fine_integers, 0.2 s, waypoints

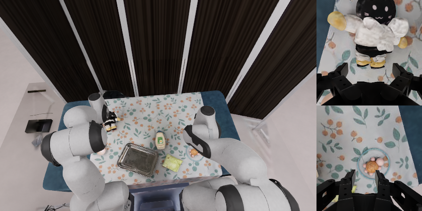R 342 -269 175, 0 0 -100, -36 -93 0, 38. L 515 341 91, 0 0 -100, 42 -91 0, 85. Camera -91 -13 1201, 56 -2 -83, -4 -100 -1
34204,-26904,17467,30845,-5803,-7,3799,51542,34052,9068,-30669,-6697,28,8461

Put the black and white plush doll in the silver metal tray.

34265,-26758,17469,30864,-5776,61,3797,51323,34036,9245,-30665,-6730,-1,8460
